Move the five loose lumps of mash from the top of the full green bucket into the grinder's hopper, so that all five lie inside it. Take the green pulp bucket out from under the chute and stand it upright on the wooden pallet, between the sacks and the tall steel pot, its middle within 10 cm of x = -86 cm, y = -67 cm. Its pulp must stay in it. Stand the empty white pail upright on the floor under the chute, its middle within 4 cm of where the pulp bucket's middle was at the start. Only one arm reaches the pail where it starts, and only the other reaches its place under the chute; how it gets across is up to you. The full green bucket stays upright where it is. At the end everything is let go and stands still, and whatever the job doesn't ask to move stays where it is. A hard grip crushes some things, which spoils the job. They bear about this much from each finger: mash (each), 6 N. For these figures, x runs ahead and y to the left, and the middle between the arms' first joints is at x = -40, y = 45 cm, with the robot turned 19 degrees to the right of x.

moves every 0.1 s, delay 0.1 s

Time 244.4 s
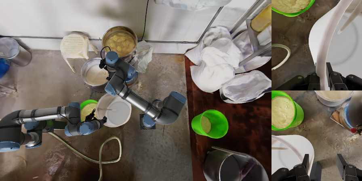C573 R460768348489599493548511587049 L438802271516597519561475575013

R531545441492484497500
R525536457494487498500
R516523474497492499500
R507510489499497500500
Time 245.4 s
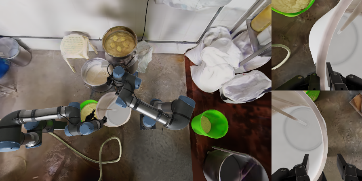C573 R470782330494598484533517593049 L438802271516597519561475575013

R495516502496500501500
R495516502496500502500
R496516502496500501500
R496515501496500501500
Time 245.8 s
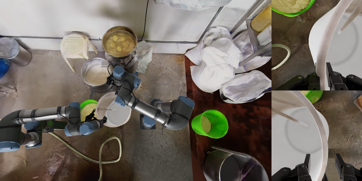C573 R468787330492597479533522592044 L438802271516597519561475575013

R497511501
R498510499499500501491
R499510499500499500491
R499511497500500500491
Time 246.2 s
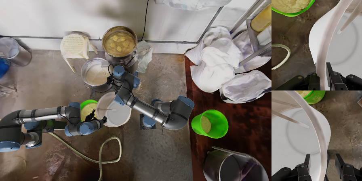C573 R467792330492597476533525591035 L438802271516597519561475575013

R499509498
R499509498
R500507498
R500507498
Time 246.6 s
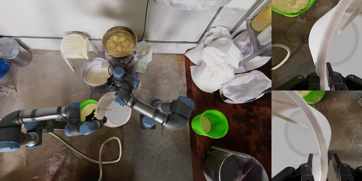C573 R467795330492597476533525591035 L438802271516597519561475575013

R500506498
R499506499
R499505498
R500505499
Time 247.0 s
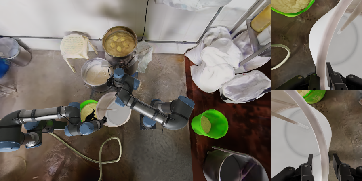C573 R467797329492597476533525591035 L438802271516597519561475575013

R500504499
R500504499
R500503499
R500503499
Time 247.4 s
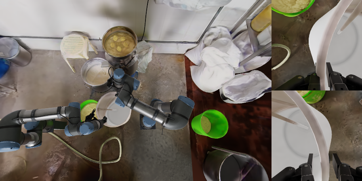C573 R467799328492597476533525591035 L438802271516597519561475575013

hold
R500502499
R500502499
R500503499
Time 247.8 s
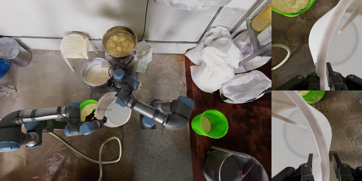C573 R467800328492597476533525591035 L438802271516597519561475575013

R500502499
R500502499
R499502499
R499503499
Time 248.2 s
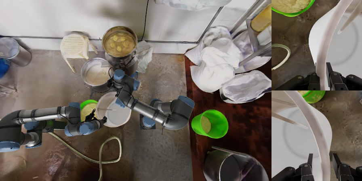C573 R467801328492597476533525591035 L438802271516597519561475575013

hold
R500502500
R500502500
R500501500500500500466
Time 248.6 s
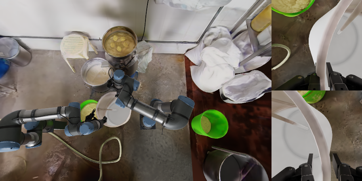C573 R466801328492597476533525591035 L438802271516597519561475575013

R500501499500500500466
R500500500500500500467
R500500500500500500485
R500499499500499501488
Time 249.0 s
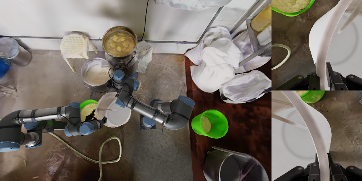C573 R467802328492597477533525591013 L438802271516597519562475575013

R500499499500499501488
R500499499500500501488
hold
hold
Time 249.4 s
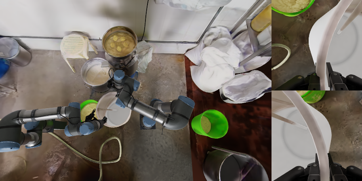C573 R467802328492597477532525591013 L438802271516597519562475575013

hold
hold
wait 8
L500500502500500500533
L500500502500500500533
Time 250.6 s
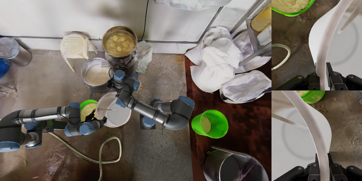C573 R467802328492597477533525591013 L438802271516597519562475575013

L500500502500500500533
L500500500500500500523
L500500500500500500510
L500500500
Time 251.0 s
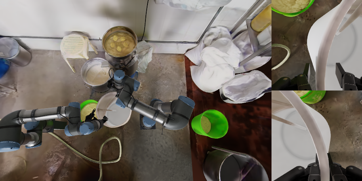C573 R467802328491597477533525591012 L438802271516597519562475575046

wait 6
L498492498
L497483496
L494465493
L492454490
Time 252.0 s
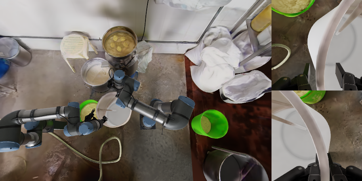C573 R467802328491597477533525591012 L437797270516597519562475575046

L484447490
L477449491
L467452493
L462455494
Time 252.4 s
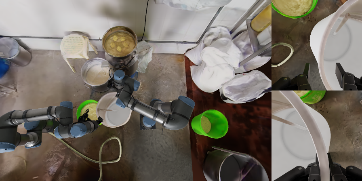C573 R467802328491597477533525591012 L430778267516597519562475575046

L459456495
L459457496
L474472497
L488488499
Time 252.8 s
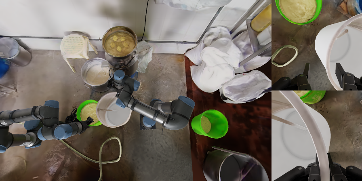C573 R467802328491597477533525591012 L417765266516597519562475575046

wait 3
R501500502
R505500507500503500490
R513501515500506500490
R521501523500510499490
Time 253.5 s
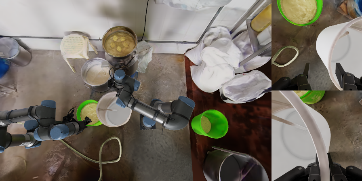C573 R468802330490597477536525590012 L416764266516597519562475575046

R529501530500513500490
R537500534499516500490
R545500538500519500490
R554501538499522500490
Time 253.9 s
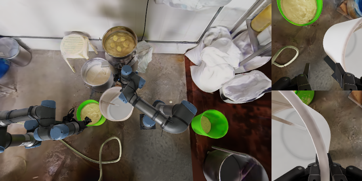C573 R481802342487597479552525582012 L416764266516597519562475575046

R561501538500524500490
R570501535500526500490
R576501530500527500490
R583501524500528500490
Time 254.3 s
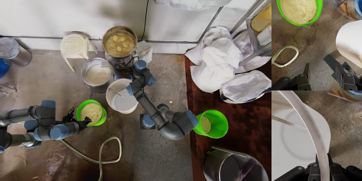C573 R505802355481597484575525561012 L416764266516597519562475575046

R587502516500529500490
R590502507500529500490
R591502499500530500490
R590501490500530500490
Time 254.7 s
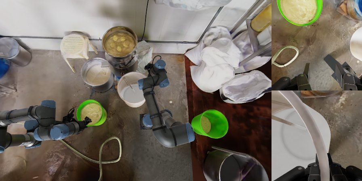C573 R537803359476597492592525530012 L416764266516597519562475575046

R587501482500530500490
R583501474500529500490
R578502467500528500490
R571502462500526500490
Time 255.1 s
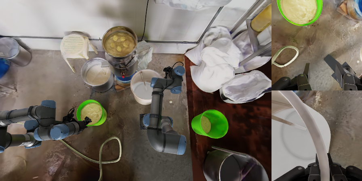C573 R564803352475597500597525499012 L416764266516597519562475575046

R563501459500525500490
R555501458500523500490
R547501458500521500490
R539501459500518500490
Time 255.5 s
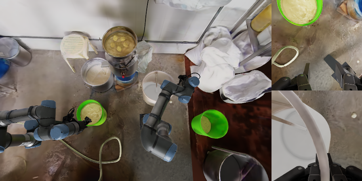C573 R586804338476597508592525469012 L416764266516597519562475575046

R531501464500516500490
R524501470500513501490
R517501478500510501490
R510500486500505500490
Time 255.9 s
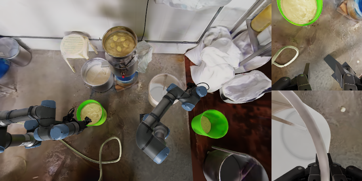C573 R598804325478597513584525452012 L416764266516597519562475575046

R504499494
hold
hold
hold
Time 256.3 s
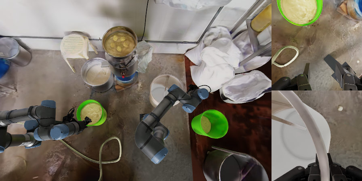C573 R599804323479597513583525450012 L416764266516597519562475575046

hold
R502501504
R509502515
R518505531500499500490
R528509549500498500490
R535516564500497500490
R540524578500496500490
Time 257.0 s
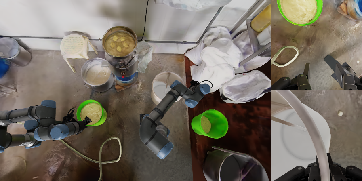C573 R608807338479597513584525451012 L416764266516597519562475575046

R541535590500495500490
R539547599500495500490
R535561605500495500490
R530573607500495501490
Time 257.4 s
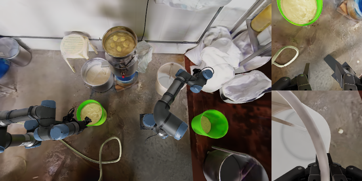C573 R622823372478597511587525457012 L416764266516597519562475575046

R522584606500495501490
R514592601500495500490
R505599592500495500490
R499601581500495500490
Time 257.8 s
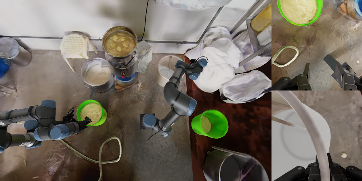C573 R628850405477597510589525462012 L416764266516597519562475575046

R493597569500496500490
R489588556500497500490
R489576544500497500490
R490559530
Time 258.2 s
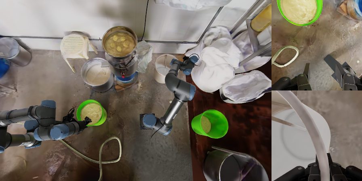C573 R625887430477597509591525466012 L416764266516597519562475575046

R493536518
R496516508
R499504503
hold
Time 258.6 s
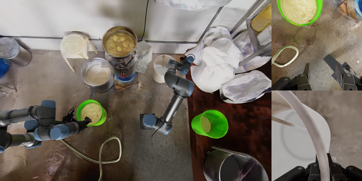C573 R624896435476597509591525467012 L416764266516597519562475575046

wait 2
R494503502
R488504504
R484505505
R484506505
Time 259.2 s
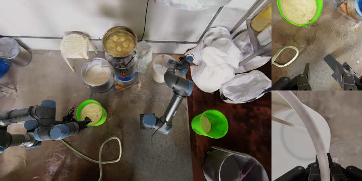C573 R621897436476597509591525467012 L416764266516597519562475575046

R485506505
R485506505
R485506504
R486505504
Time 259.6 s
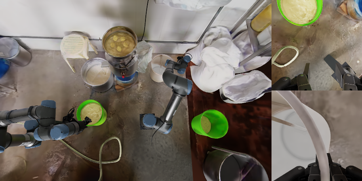C573 R616899438476597509591525467012 L416764266516597519562475575046

R485504504
R485502504
R484502504
R484501505
